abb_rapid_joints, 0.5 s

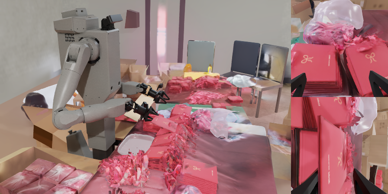R joints 3 -38 42 122 54 -29 24, 447 -39 159, 78 40 -48, 52 2 86, 46. L joints -31 4 2 -126 5 27 0, 449 242 180, 93 -1 -36, -1 -100 0, 89. Camera 952 -1661 925, -31 89 -34, 94 34 0
T_ROB_R: MoveAbsJ [3.1,-38.3,42.5,121.6,53.9,-29.3,24.4], vmax, fine, tool0;
T_ROB_R: g_MoveTo 46.3;
T_ROB_L: MoveAbsJ [-30.6,4.2,2.5,-125.9,4.9,26.6,-0.3], vmax, fine, tool0;
T_ROB_L: g_MoveTo 89.3;

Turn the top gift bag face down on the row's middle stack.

T_ROB_R: MoveAbsJ [1.5,-38.5,41.9,123.4,53.9,-30.0,26.5], vmax, fine, tool0;
T_ROB_R: g_MoveTo 0.0;
T_ROB_L: MoveAbsJ [-30.8,4.3,2.6,-125.7,4.9,26.3,-0.2], vmax, fine, tool0;
